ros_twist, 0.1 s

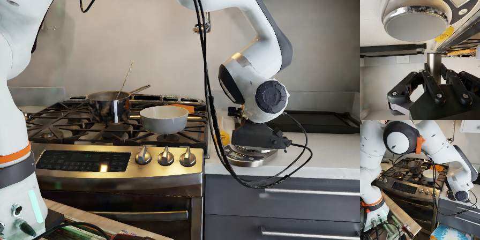R 609 -324 131, 84 35 -41, -36 93 7, 32. Camera -318 -554 414, 85 43 -30, 45 -89 -1

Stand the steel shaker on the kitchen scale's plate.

twist: {linear: {x: 0.006, y: -0.029, z: -0.069}, angular: {x: 0.01, y: -0.17, z: 0.04}}
gripper: {position: 0.000}
